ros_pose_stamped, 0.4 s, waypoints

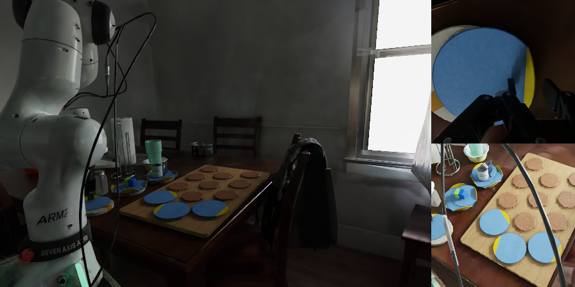R 202 435 33, -1 0 -100, 5 100 0, 39. Camera -123 -622 437, 69 69 -21, 70 -71 -4
pose: {position: {x: 0.2019, y: 0.4346, z: 0.0333}, orientation: {x: -0.023, y: -1.000, z: 0.001, w: 0.004}}
gripper: {position: 0.0387}

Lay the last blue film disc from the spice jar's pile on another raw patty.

pose: {position: {x: 0.2018, y: 0.4345, z: 0.0334}, orientation: {x: -0.026, y: -1.000, z: 0.004, w: 0.003}}
gripper: {position: 0.0383}
